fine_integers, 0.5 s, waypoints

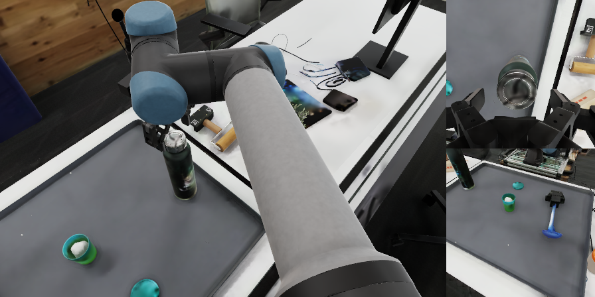R 523 -233 284, 1 0 -100, 18 -98 0, 85. Camera 153 2 812, 39 -44 -81, -74 -67 0
52268,-23296,28409,31286,2793,154,8484

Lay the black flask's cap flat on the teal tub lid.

52244,-23276,26962,31327,2799,73,8500
